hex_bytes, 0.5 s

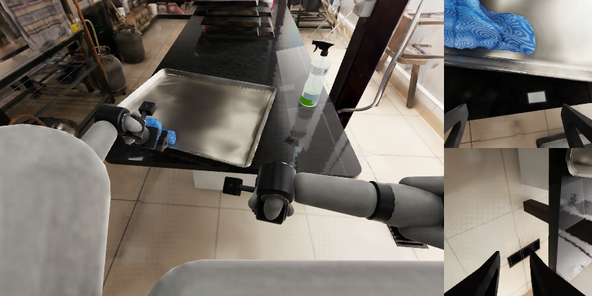R 121 522 338, 12 85 52, 19 -53 82, 28. L -236 520 546, 13 83 54, 97 0 -23, 89. Base. Camera 608, 0 71 70, 100 0 0

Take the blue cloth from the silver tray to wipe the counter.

800800800800800800B2A80080080080080080001F8C18FF7D3
